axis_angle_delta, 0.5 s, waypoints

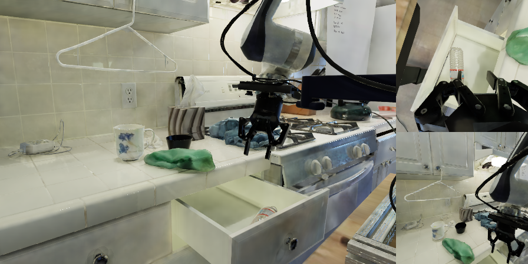R 365 78 43, -7 42 -91, 96 27 5, 56. Camera -28 669 249, 71 -67 -20, -69 -73 0

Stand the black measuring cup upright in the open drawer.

position: 12.0 -0.9 7.6; rotation: -0.12 -0.77 0.62 7.1; gripper: 5.6
